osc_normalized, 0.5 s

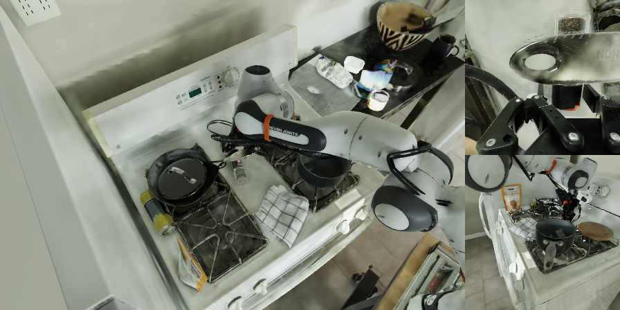R 771 70 28, -3 26 -96, 47 85 22, 58. Camera 360 491 950, 39 -38 -84, -70 -71 0

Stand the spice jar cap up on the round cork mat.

[0.002, 0.004, -0.002, 0.002, -0.002, -0.004, 0.90]
